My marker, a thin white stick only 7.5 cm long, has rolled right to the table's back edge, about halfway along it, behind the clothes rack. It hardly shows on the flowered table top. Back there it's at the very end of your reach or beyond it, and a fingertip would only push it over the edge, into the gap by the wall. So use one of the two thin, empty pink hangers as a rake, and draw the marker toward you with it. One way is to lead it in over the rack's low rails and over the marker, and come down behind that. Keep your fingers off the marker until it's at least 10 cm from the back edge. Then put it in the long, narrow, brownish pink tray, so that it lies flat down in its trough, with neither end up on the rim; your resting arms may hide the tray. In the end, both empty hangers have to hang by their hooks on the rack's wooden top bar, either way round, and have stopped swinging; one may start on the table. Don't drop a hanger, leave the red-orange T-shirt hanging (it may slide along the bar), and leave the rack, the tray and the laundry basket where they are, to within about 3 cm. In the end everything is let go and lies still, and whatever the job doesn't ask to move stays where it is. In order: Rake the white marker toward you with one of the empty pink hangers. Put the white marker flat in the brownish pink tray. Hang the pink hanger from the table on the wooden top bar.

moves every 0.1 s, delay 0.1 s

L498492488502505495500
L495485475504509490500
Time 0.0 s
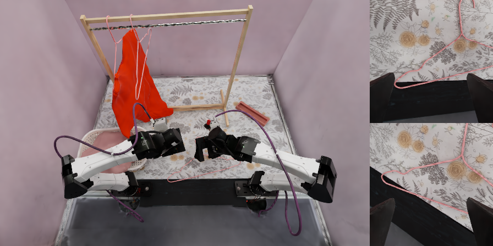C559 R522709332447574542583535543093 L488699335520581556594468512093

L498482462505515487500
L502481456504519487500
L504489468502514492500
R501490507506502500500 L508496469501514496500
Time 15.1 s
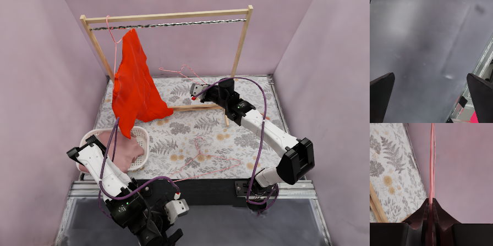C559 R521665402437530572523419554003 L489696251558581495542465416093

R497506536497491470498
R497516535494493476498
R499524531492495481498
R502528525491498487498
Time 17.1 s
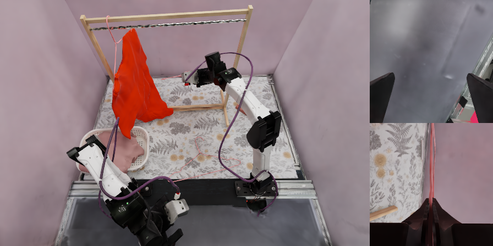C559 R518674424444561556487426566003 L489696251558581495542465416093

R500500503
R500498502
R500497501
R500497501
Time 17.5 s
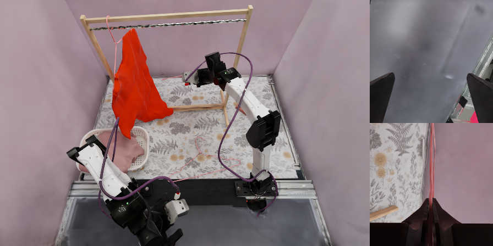C559 R518675425444561556487427567003 L489696251558581495542465416093

R500497501
R500497501
R500498500
hold
hold
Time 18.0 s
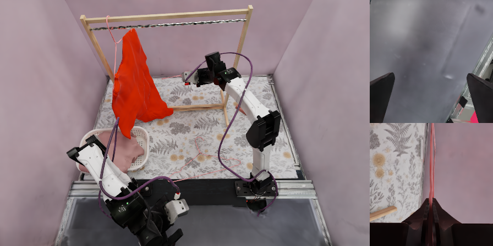C559 R518675426444560557487426566003 L489696251558581495542465416093

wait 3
R500502503498501500498
R500505507496501500498
R499508511495501500498
R500516513493501500498
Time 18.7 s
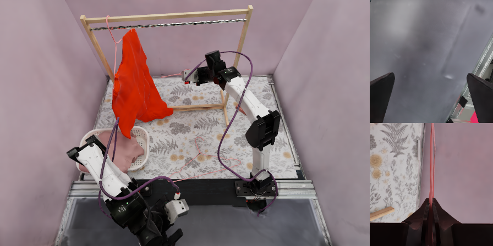C559 R517672427443559558488425565003 L489696251558581495542465416093

R502524511490501499498
R501525510489501499498
R500522508489500500498
R499520507490499500498
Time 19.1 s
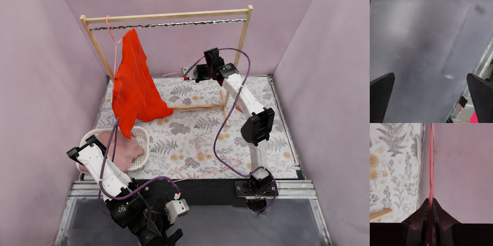C559 R517675432445561557489427568003 L489696251558581495542465416093

R500519503490499500498
R501518500490499499498
R502517496490499499498
R501516493490499499498
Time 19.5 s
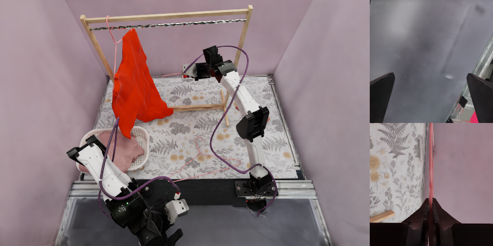C559 R517677435445563554490430571003 L489696251558581495542465416093

R501516489490499500498
R501515486490499500498
R501514483491499500498
R502513481491499500498
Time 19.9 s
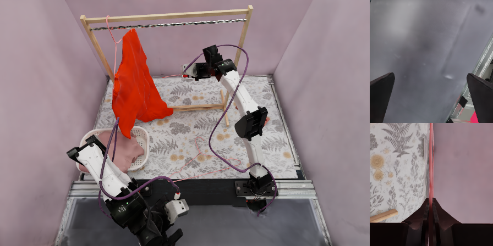C559 R517678434445565552490433573003 L489696251558581495542465416093

R502510476491499500498
R502497473494499501498
R502491467494499501498
R503491464494499501498
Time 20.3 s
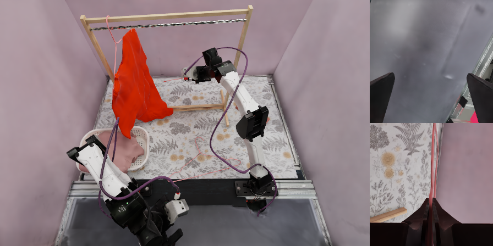C559 R518682432447569549489437577003 L489696251558581495542465416093

R502493461493499501498
R501496458493498501498
R500498457492498500498
R500500457492498500498
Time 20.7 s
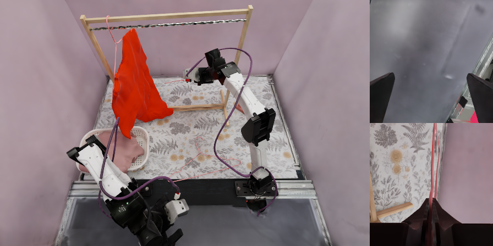C559 R520679424447569548489438578003 L489696251558581495542465416093

R500500458492499500498
R501501457493499500498
R502501457493499500498
R503502457493499499498
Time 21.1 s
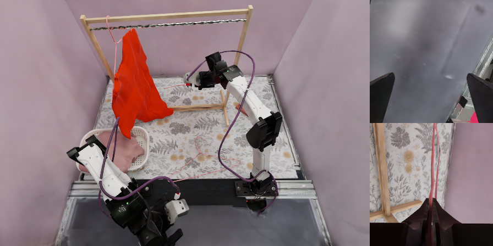C559 R520678415446571546489440579003 L489696251558581495542465416093

R504502459494499499498
R504504459494500499498
R505504459494500499498
R505504460494500499498
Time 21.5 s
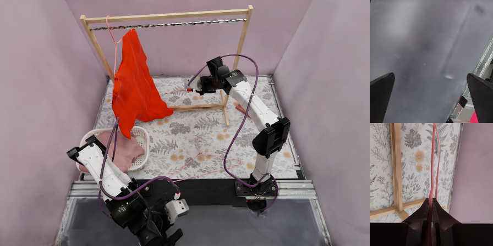C559 R521677406446572544488442580003 L489696251558581495542465416093

R504505465494500499498
R505506468495500499498
R504503473496500498498
R504500476496500498498
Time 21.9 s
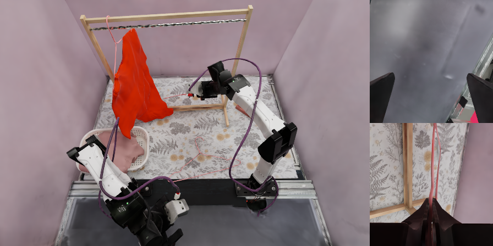C559 R522676398445572542488443581003 L489696251558581495542465416093

R502490483497500499498
R502483488499500499498
R503470488500503502498
R503463488502506505498
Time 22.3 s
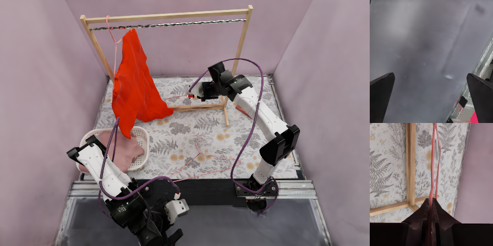C559 R522672396445572543488442581003 L489696251558581495542465416093

R504466481500511509498
R505468475499515513498
R507470473499518517498
R509473476498520520498
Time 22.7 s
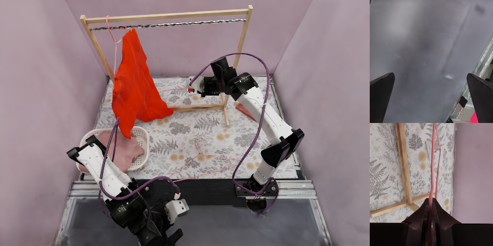C559 R522662393444566550501440580003 L489696251558581495542465416093

R510484483497521521498
R508492490495521522498
R506498493494521522498
R505498494495521522498
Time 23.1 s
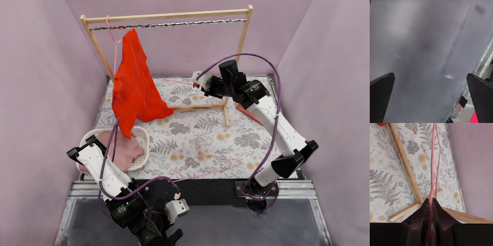C559 R526656387443556560527444578003 L489696251558581495542465416093

R505494493496521523498
R506492492497521523498
R505491492497521524498
R505492492497521524498
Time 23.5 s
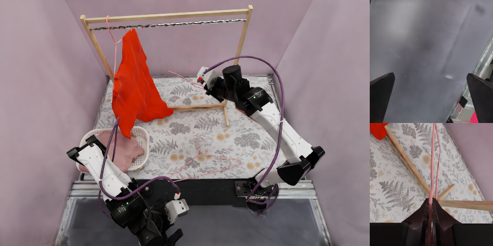C559 R528656385445548569552455573003 L489696251558581495542465416093

R505493492496521524498
R505495493496521523498
R503496495497516518498
R503497495498516517498
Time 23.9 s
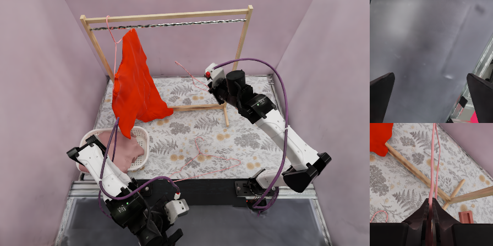C559 R530655382450540577572470562003 L489696251558581495542465416093

R504498495498516518498
R503499495498514514498
R504498495498514515498
R504497495498514515498
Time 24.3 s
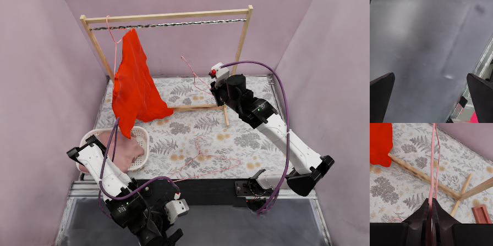C559 R530654381455535582582481554003 L489696251558581495542465416093

R503500496498511511498
R503501497499508507498
R502501499500505504498
R502502499500503502498
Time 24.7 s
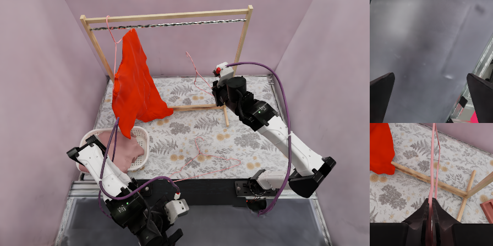C559 R531653380460532586589492545003 L489696251558581495542465416093

R501503498
R501503498
R501503498
hold
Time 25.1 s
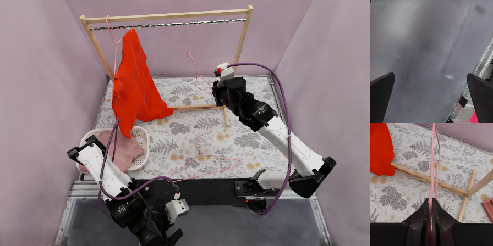C559 R531653380461531586590493543003 L489696251558581495542465416093

hold
hold
hold
hold
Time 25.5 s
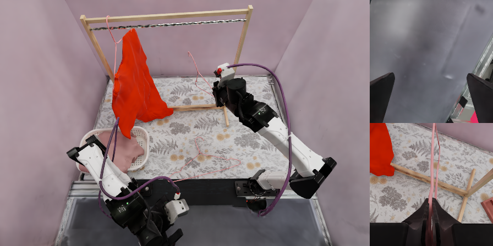C559 R531654379461531587590493543003 L489696251558581495542465416093

hold
R489508502504500502498
R479515504508501505498
R469522508512501508498
R464518513515502511498
R463509516519503514498
